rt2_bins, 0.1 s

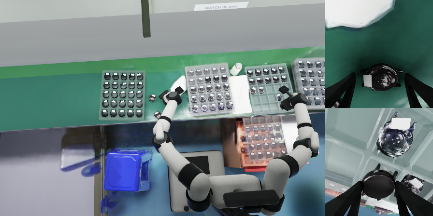R 429 -523 38, 0 0 -100, 45 -90 0, 45. L 511 223 16, 0 0 -100, -84 -55 0, 68. Camera 147 284 1391, 23 -2 -97, -8 -100 0

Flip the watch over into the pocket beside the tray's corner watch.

0 129 128 128 128 127 128 56 129 128 128 128 128 128 149
